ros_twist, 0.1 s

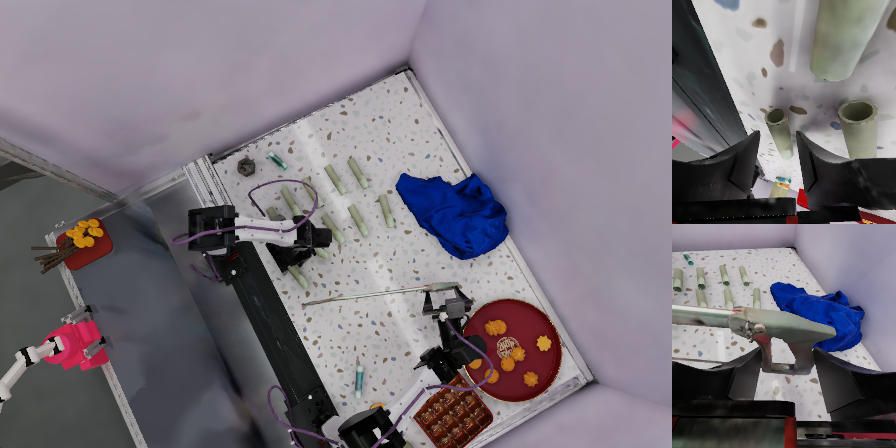R 475 -144 177, 42 89 -19, 90 -41 12, 71. L 155 140 26, -34 -4 -94, 94 -2 -34, 50. Camera 219 -13 1434, 9 13 -99, 84 -54 0

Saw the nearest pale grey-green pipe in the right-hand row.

right_twist: {linear: {x: 0.000, y: 0.000, z: 0.000}, angular: {x: 0.00, y: 0.00, z: 0.00}}
right_gripper: {position: 0.030}
left_twist: {linear: {x: 0.000, y: 0.000, z: 0.000}, angular: {x: 0.00, y: 0.00, z: 0.00}}
left_gripper: {position: 0.050}
